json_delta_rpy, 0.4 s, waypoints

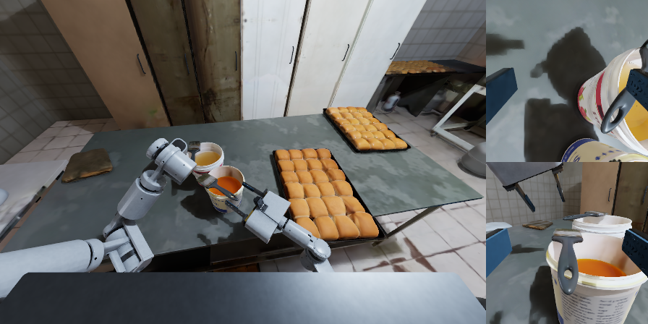R 413 19 217, 59 81 4, 81 -59 1, 94. L 539 298 235, 55 30 -78, 75 -59 30, 94. Base. Camera 60 0 743, 71 0 -71, 0 -100 0

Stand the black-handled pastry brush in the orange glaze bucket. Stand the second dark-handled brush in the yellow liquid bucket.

{"right": {"position": {"x": 0.0, "y": 0.0, "z": -0.1}, "rotation": {"roll": -0.1, "pitch": 0.1, "yaw": 0.1}}, "left": {"position": {"x": 30.4, "y": 3.4, "z": -0.1}, "rotation": {"roll": 17.3, "pitch": -11.2, "yaw": -13.2}}, "base": {"forward": -0.2, "left": -0.3, "turn_left": 0.0}}
